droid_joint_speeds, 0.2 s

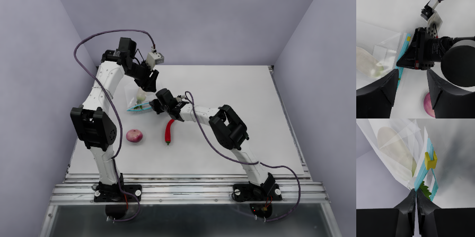R joints 47 139 103 -1 12 112, 448 180 61, 68 44 -59, -60 -12 -79, 3. L joints -10 114 117 -66 32 37, 431 159 215, 29 -59 -75, -83 -54 10, 45. Camera -117 43 856, 50 0 -86, -1 -100 0

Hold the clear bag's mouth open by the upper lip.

[-0.02, -0.01, 0.00, -0.01, -0.01, -0.01, 1.00, 0.00, 0.00, 0.00, 0.00, 0.00, 0.00, 0.49]
